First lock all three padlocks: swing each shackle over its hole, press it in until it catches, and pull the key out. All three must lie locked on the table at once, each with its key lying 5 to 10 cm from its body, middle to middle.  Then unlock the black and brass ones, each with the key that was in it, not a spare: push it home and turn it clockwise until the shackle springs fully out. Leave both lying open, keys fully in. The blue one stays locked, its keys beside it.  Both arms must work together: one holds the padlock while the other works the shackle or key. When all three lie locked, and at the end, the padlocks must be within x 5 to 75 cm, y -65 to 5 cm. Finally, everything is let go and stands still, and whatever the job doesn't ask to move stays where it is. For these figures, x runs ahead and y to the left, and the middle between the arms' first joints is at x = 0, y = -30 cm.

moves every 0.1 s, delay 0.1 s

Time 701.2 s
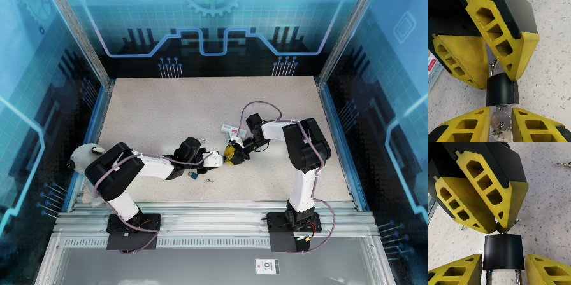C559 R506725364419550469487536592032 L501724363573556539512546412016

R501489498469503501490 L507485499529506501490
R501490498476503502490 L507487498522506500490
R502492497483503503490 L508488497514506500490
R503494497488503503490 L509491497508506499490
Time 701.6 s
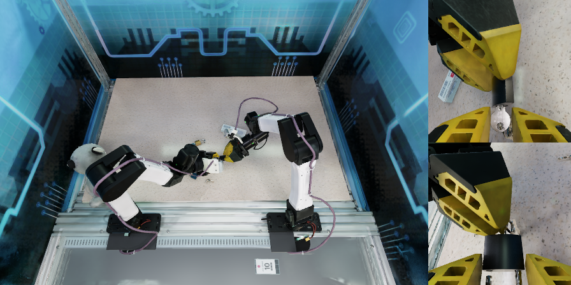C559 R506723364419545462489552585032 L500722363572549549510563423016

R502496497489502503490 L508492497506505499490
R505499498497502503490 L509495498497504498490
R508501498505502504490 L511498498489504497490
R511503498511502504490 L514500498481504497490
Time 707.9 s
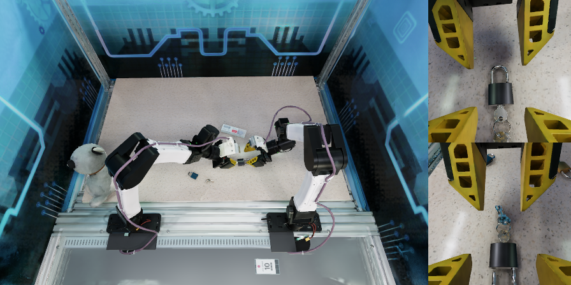C559 R528723365415551488486501599049 L517722363578562512510507401037

R513482511499512493500 L465485504499497503500
R514483511496515492500 L461487502498497503500
R515485511494516492500 L460493498496498504500
R514487510494516492500 L460500495494499505500
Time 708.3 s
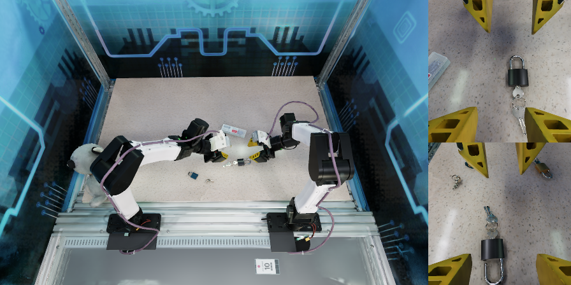C559 R532715369417556499498499600049 L505715368576562520517510402037

R515486512495517493500 L460502494494500504500
R515485513495518493500 L459502493494500503500
R514486513495518494500 L461503492493501503500
R514485515496518495500 L462502492493501502500
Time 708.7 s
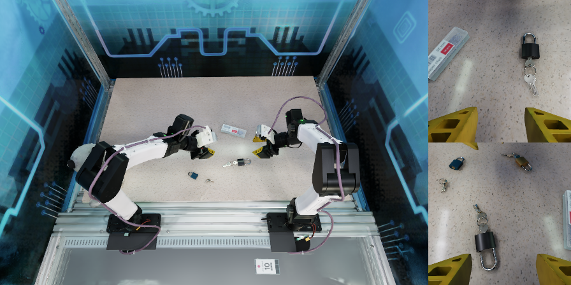C559 R536710371421561510513501599049 L491713371572566523523509403037

R515485516497519496500 L462502492493501501500
R515485516498519496500 L463503490493501500500
R511490514499514497500 L463501490493501499500
R506495512500509498500 L464499490493501498500
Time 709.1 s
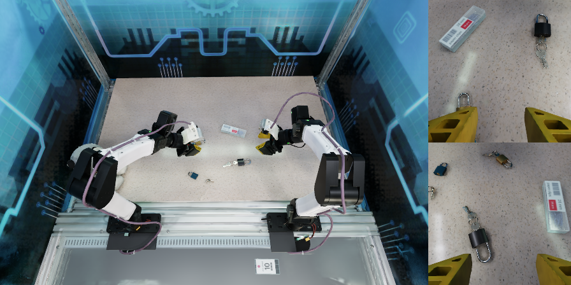C559 R540705373425564520528503596049 L477711373569567526528508404037

R504500510500506498500 L467497490493501498500
R503501510501504498500 L467496490492501497500
R503500510502503499500 L468495490493501496500
R502500509502503499500 L471492492494501496500
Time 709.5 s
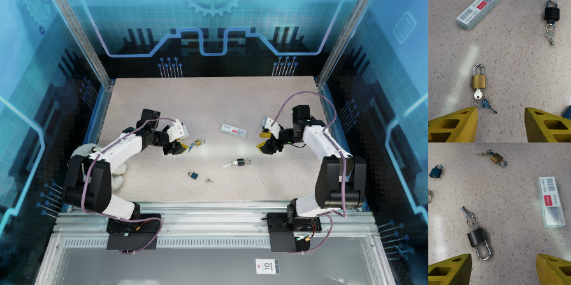C559 R540705374427565520531505595049 L463710374568568527534504406037

R502499509503502499500 L484490493496503495500
R502499508503501499500 L490488494497504495500
R501499505 L492489495497503494500
R500500503 L490489496497502494500
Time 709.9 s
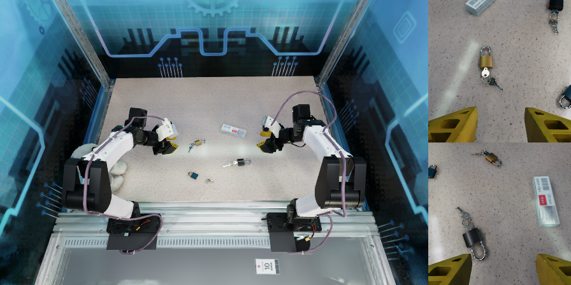C559 R541704376427565523533503595049 L455709374567569528536502407037

L492490496497502494500
L496490496497503494500
L498491496497503494500
R500502499 L499492496497503494500
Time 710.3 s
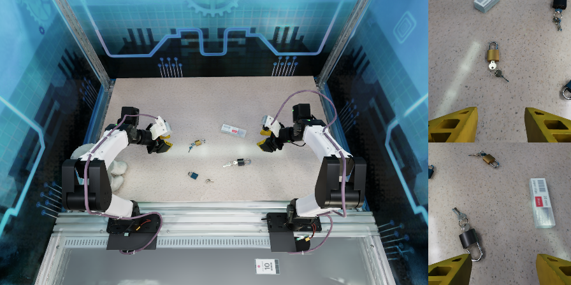C559 R541704376428565524533502595049 L450707374568568529537503407037

R500502499 L499493497497502495500
R500502499 L499494497497502495500
R500502499 L500494497497502494500
L502495497497502494500
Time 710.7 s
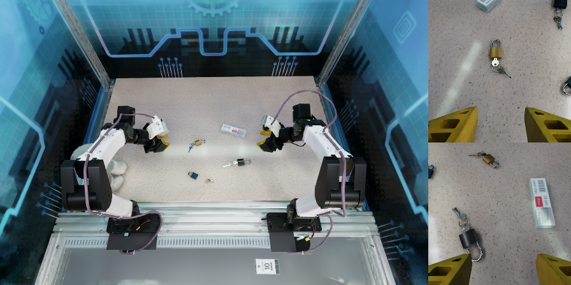C559 R541704376428565524533502595049 L448706374568567530538503407037

L505495497497502494500
L507496497497503495500
L507496497497502495500
L507496497497502495500
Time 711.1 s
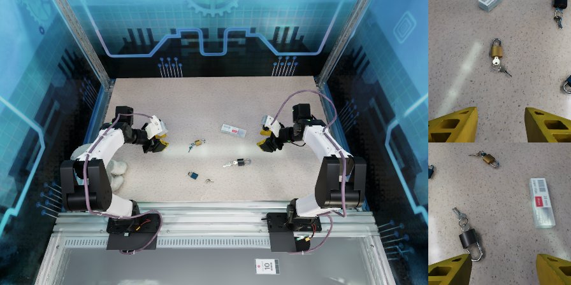C559 R541704376428565524533502595049 L447706374568567530538503407037

L507496497497502495500
L506497498497502495500
L505499498497501497500
L503502498497501498500
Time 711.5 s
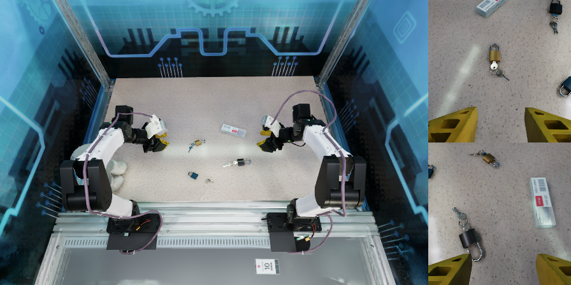C559 R541705376428565524533502594049 L449704374571565528536501407037

L502503498497501499500
L501503499
L500501500
hold
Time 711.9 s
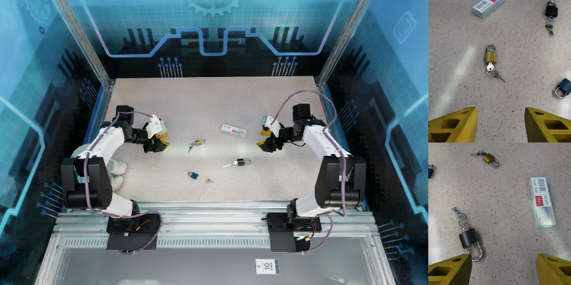C559 R541705376428565524533502594049 L449705373572565526536498407037

hold
hold
hold
hold
hold
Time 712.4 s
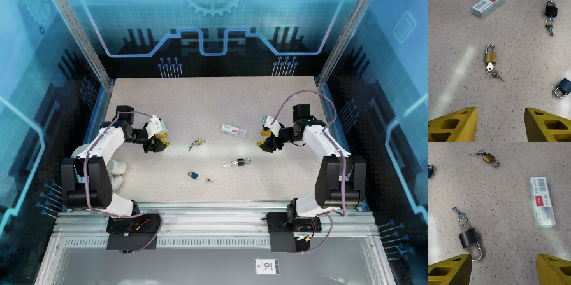C559 R541705376428565524533502595049 L449705374572565526536498407037

hold
hold
hold
hold
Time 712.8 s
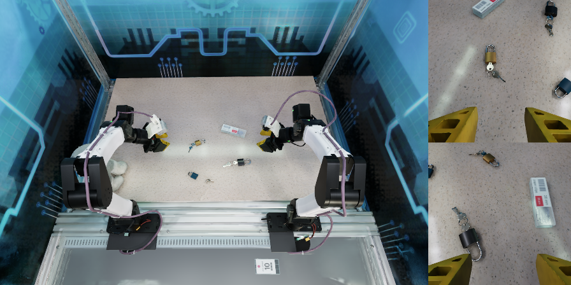C559 R541705376428565524533502595049 L449705374572565526535498407037

hold
hold
hold
hold
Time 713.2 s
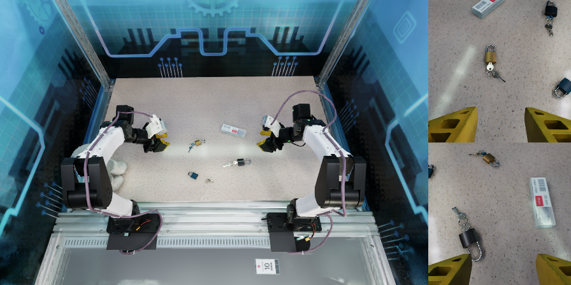C559 R541705376428565524533502595049 L449705374572565526535498407037

done
